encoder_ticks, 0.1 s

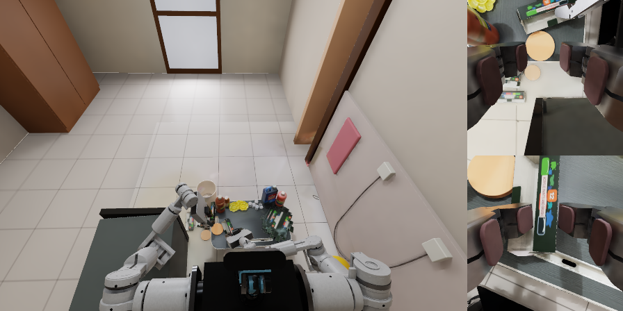R joints 135 -94 -18 80 14 -69 -96, 462 27 36, 48 17 -86, 37 -93 3, 34. L joints -118 -86 130 -102 -35 107 35, 491 180 197, 1 -28 -96, -100 -3 -1, 57. Camera -86 66 1549, 65 -3 -76, -3 -100 2
3585,982,1846,2961,2202,1258,958,34,706,1068,3531,888,1655,3266,2442,57

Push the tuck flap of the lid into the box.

3581,1005,1852,2980,2188,1279,966,33,708,1067,3531,889,1653,3266,2442,57
